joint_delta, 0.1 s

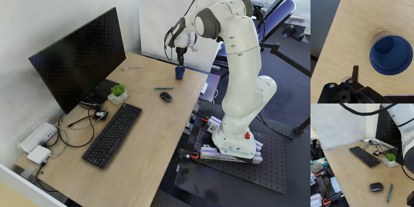R joints -32 33 -17 -110 15 142 -84, 417 -478 116, 0 -2 -100, -42 91 -2, 84. Camera 157 602 930, 26 -61 -75, -92 -39 0

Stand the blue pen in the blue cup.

R578403488394468499581501
